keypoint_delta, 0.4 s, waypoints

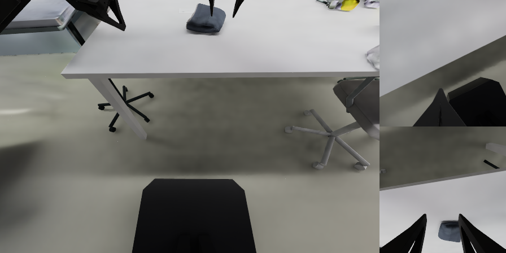R 76 105 361, 4 98 21, -98 1 17, 46. L -172 139 372, 21 87 44, 90 0 -44, 0. Base. Camera 306, 0 87 49, 100 0 0

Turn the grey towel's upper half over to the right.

R500500500496500501504500499 L500500500500500500500500500 B520505496
